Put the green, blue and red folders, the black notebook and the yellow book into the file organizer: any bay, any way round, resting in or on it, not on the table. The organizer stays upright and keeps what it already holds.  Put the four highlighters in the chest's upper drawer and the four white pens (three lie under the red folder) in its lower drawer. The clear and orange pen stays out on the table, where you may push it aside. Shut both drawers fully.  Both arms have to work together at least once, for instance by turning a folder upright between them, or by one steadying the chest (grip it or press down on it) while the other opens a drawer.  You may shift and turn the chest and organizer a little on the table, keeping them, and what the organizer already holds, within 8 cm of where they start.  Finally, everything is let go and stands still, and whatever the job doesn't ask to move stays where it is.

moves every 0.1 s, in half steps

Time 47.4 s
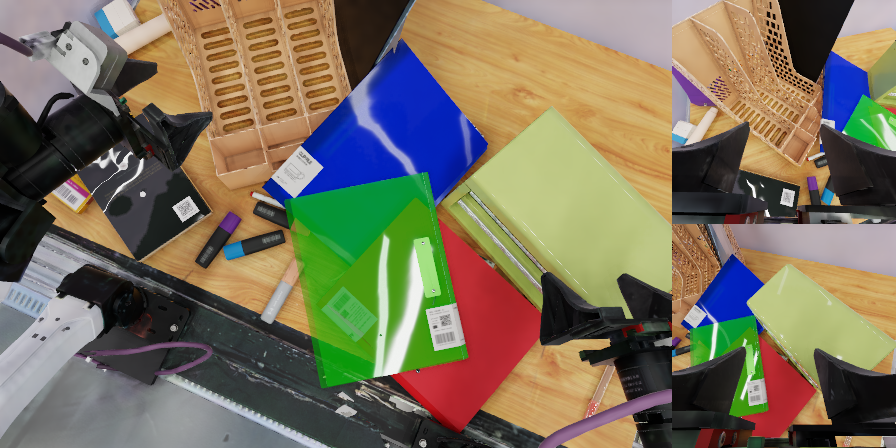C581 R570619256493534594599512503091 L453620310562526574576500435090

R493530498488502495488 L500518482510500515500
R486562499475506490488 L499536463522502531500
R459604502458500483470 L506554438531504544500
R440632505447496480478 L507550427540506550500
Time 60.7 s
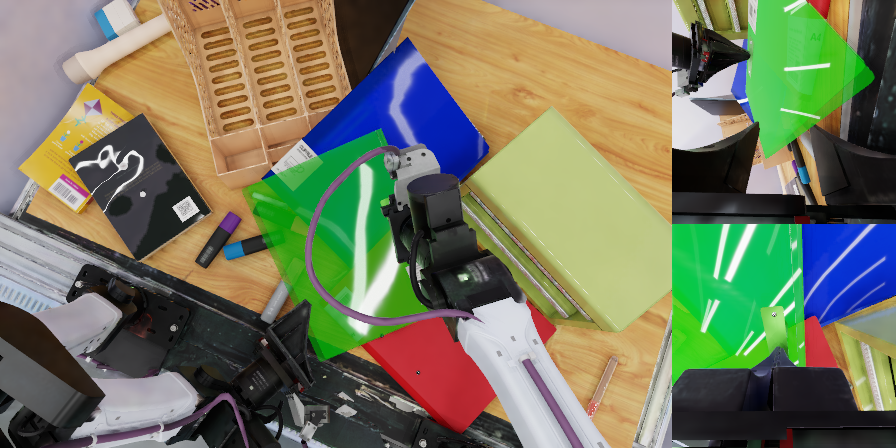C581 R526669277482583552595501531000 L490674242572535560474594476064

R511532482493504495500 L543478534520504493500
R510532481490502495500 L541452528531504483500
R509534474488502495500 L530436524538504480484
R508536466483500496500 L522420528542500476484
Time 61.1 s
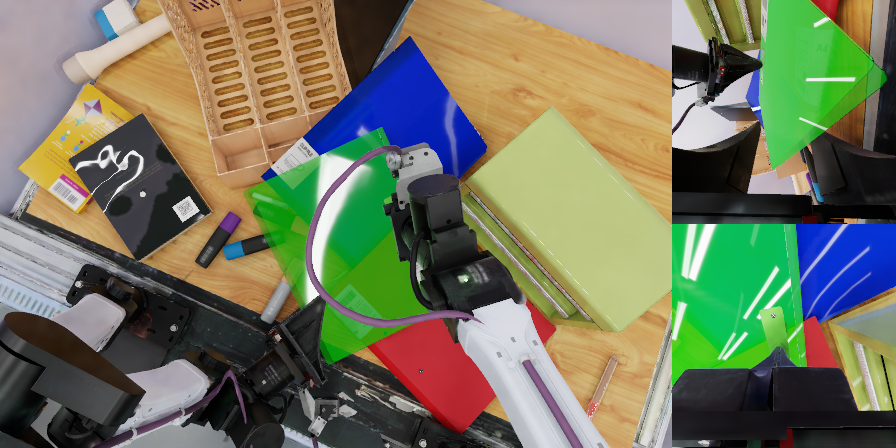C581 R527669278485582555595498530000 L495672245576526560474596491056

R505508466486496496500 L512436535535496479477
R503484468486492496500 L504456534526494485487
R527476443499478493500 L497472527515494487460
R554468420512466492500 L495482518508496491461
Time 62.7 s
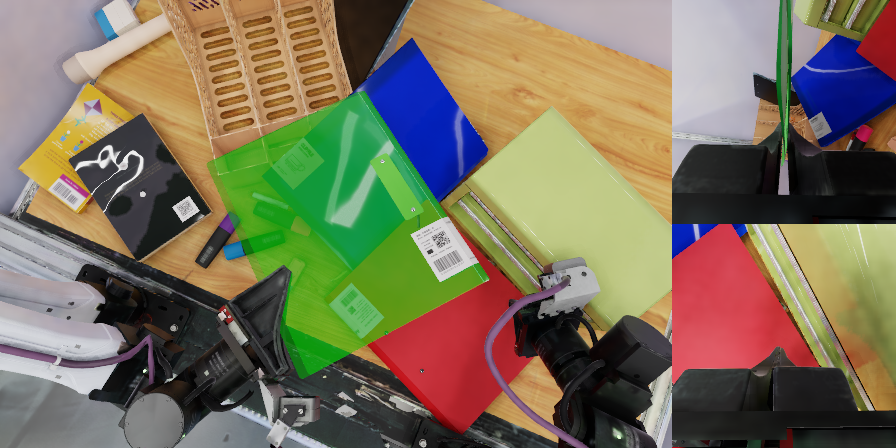C581 R568668249484570570598501522000 L486629255576501565516597481005

R494492502506494500500 L485414510482502476496
R494492502506494500500 L498424504484504479496
R494492502504494499500 L507454499492506488496
R496494501504496499500 L512476495497506497496
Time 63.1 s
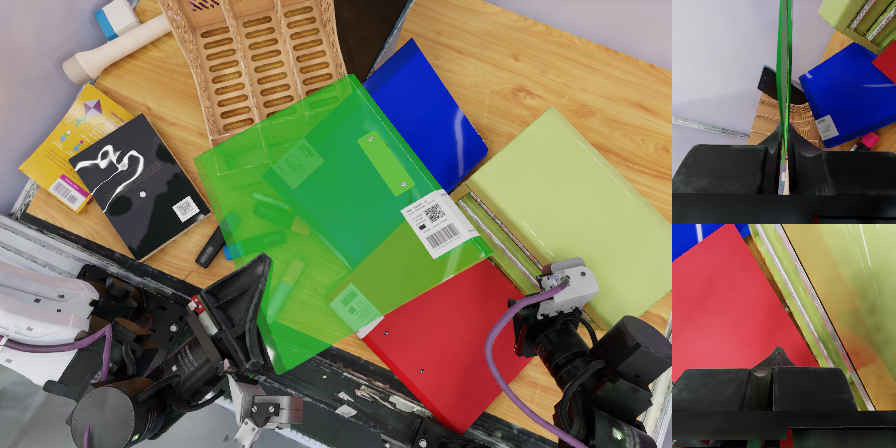C581 R568667249482569570597501523000 L483619257574498567528592473005

R499494501 L515488492500506500496
L516490491501508501496
L516488491500508500496
L516486491501508499496
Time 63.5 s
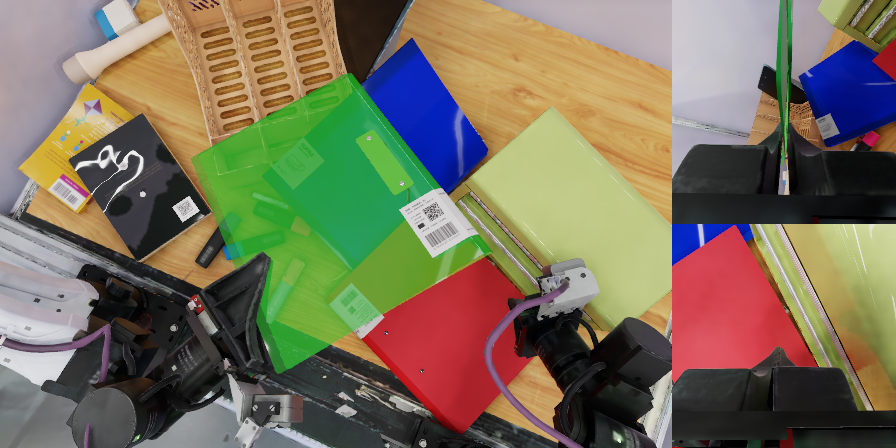C581 R568667249482568571597501524000 L483619257574498568527592473005

L516488491500508497496
L515492492501508499496
L510496494
L506496498
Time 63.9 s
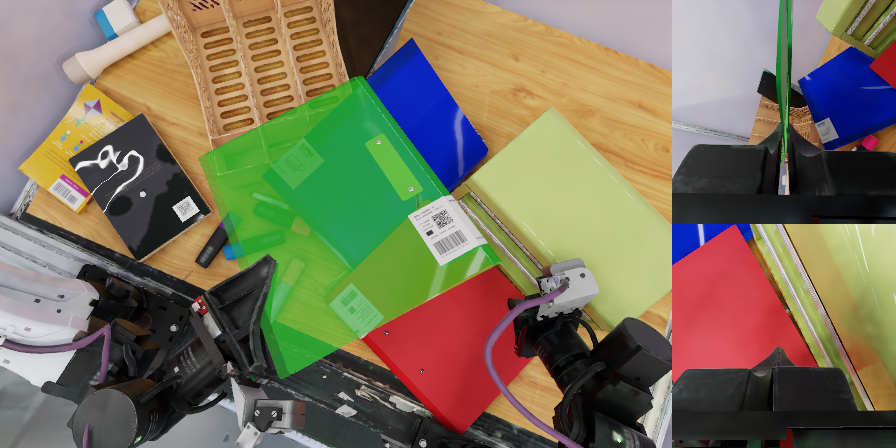C581 R568667249482568571597501524000 L485618256576498565526592473005

L501496499
L500496500
hold
L499496501
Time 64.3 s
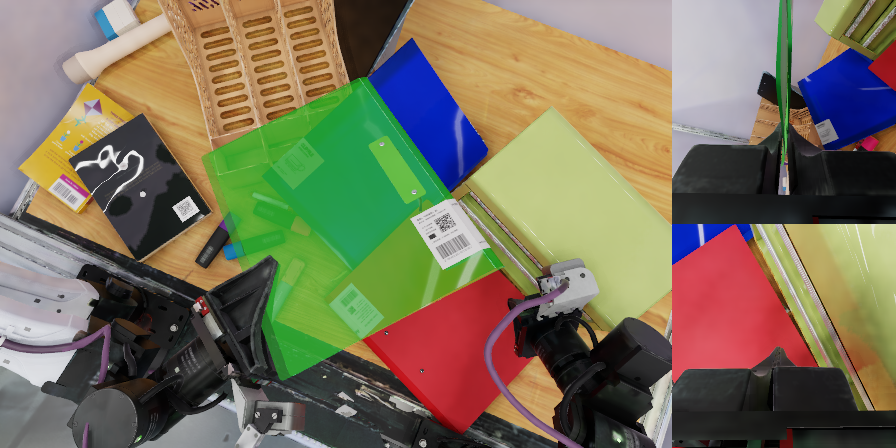C581 R568667249482568571597501524000 L485618256576498565526593473005

hold
hold
hold
hold
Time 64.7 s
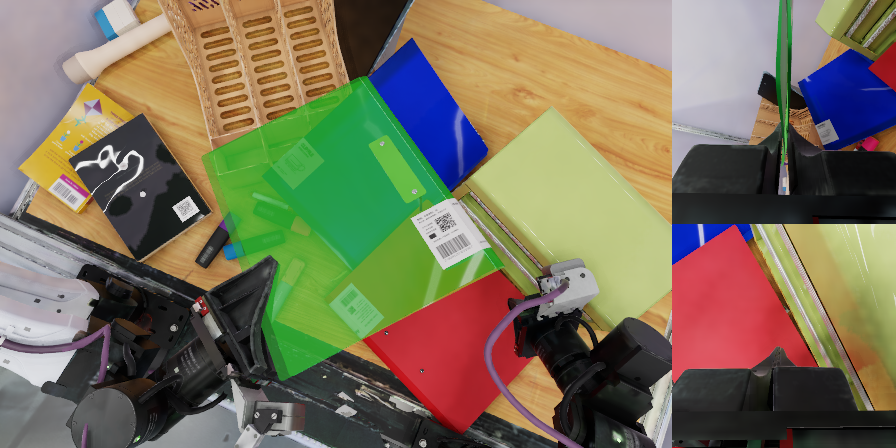C581 R568667249482568571597501524000 L485618256576497565526593473005

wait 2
L488496511492494491496
L478490520486488481496
L468486531479484473496
L461486537476482470496
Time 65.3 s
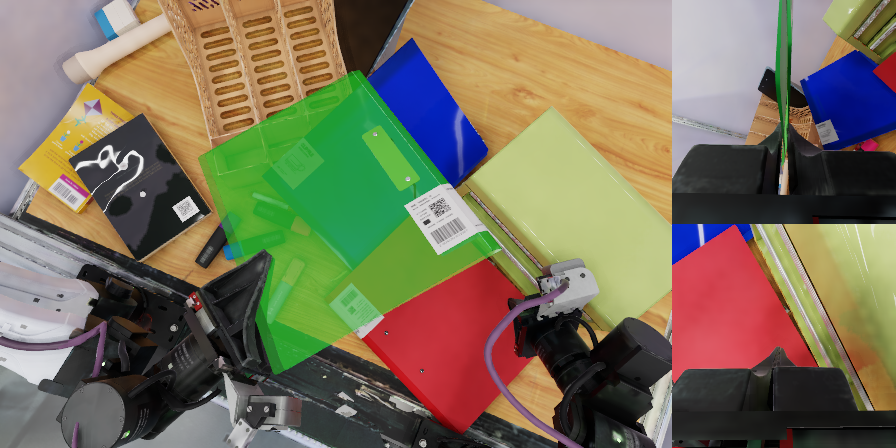C581 R568667249482568571597501524000 L483615258573495568534589469005

L457492541474482467496
L454496541472480466496
L455502540474480467496
L455510540473480470496
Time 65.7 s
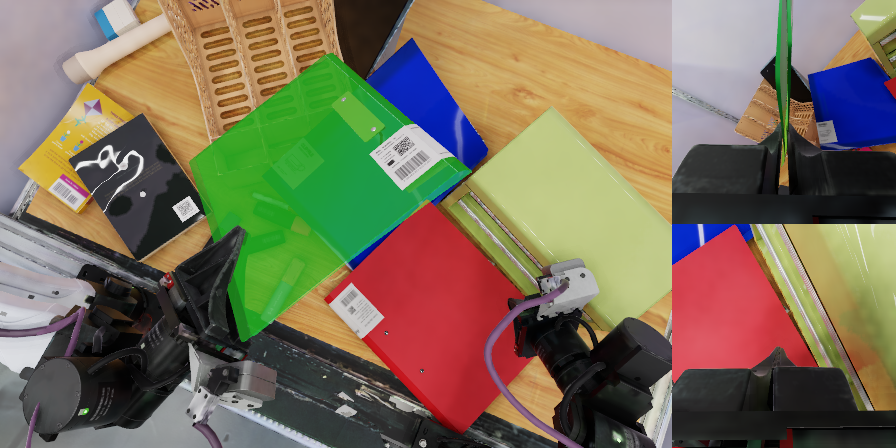C581 R568667249482568571597501524000 L477611265565492576553576463005

L458514540475482472496
L460516539475482472496
L463520536475484474496
L467522535476484479496
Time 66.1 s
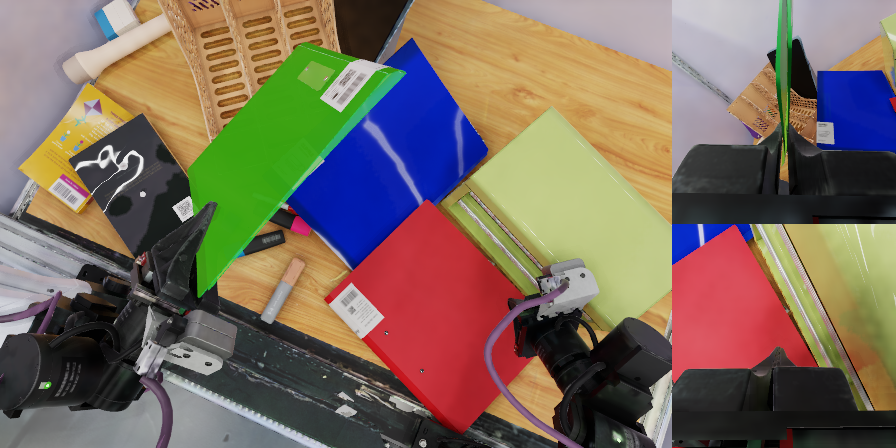C581 R568667249482568571597501524000 L469609271555491583571558460005

L468522534476484479496
L471516534476484479496
L470510532475486474496
L473512532473486476496
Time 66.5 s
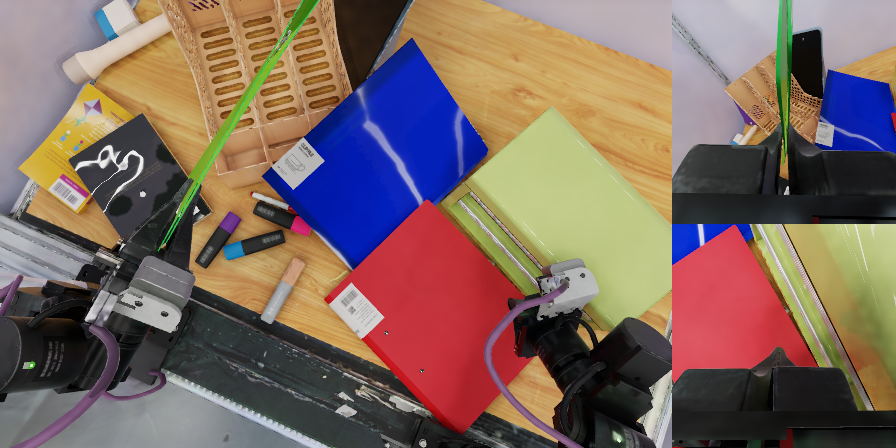C581 R568667249482568571597501524000 L463607278545493589583539461005

L470514532473488476496
L473514532473488476496
L474516531474492477496
L476514530474492477496
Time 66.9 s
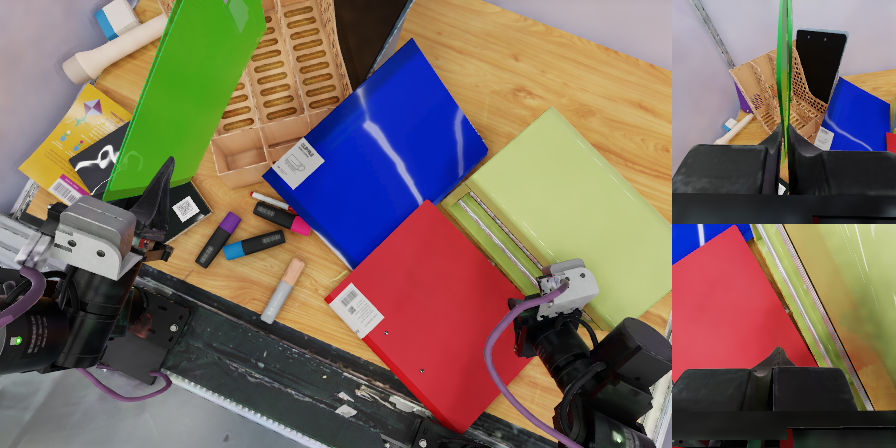C581 R568667249482568571597501524000 L456604284534497594593519467005

L482514524477496480496
L485514519480498483496
L489506518484498482496
L490494519486498478496
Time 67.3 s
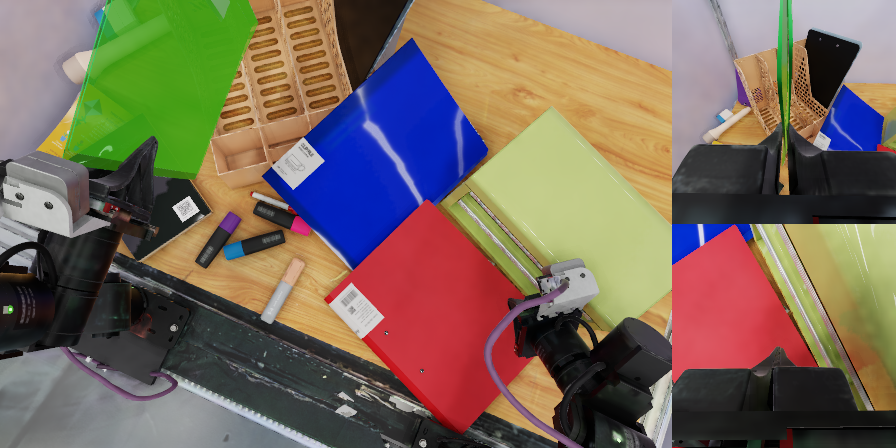C581 R568667249482568571597501524000 L452602289529500596596505471005

L504480534498488477496
L518474551511480477496
L541488568518472484496
L559504581520470490496
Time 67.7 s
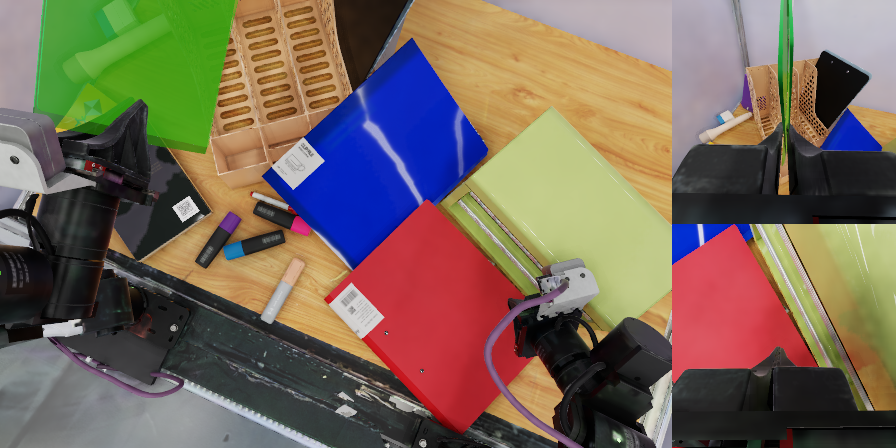C581 R568667249482568571597501524000 L452596297514494599599494485005

L566524583517470501496
L561528580514470504496
L552522561511472501497
L540518545507470499496
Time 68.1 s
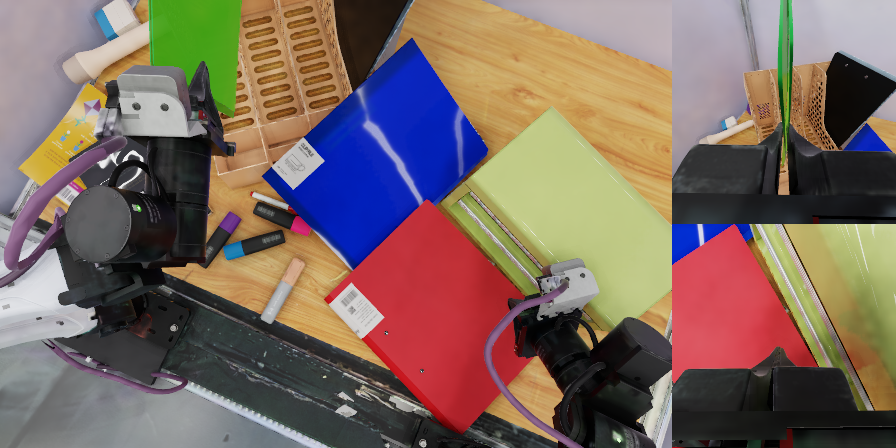C581 R568667249482568571597501524000 L464603310500491600600504500005

L531502529506470495496
L530490522506470492497
L533484519506472492496
L535490515505472493496
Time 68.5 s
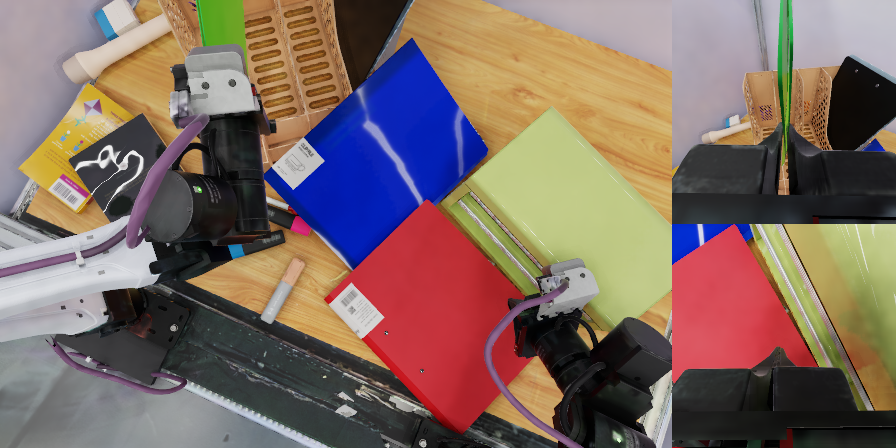C581 R568667249482568571597501524000 L471604315485489598599503515005

L536500513503478497496
L539506511501482501496
L530506503500492503496
L520506501
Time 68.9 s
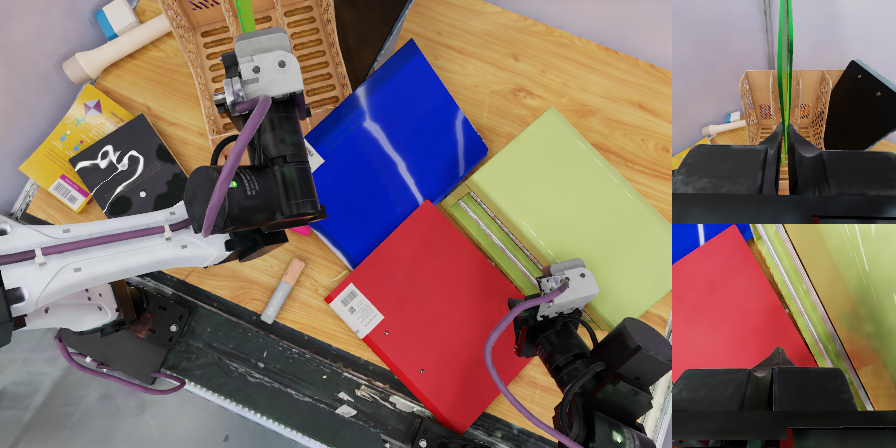C581 R568667249482568571597501524000 L477605318475489596597502525005

L510508496500502506496
L509510495497504505496
L521536505491500508497
L533564516482494510497
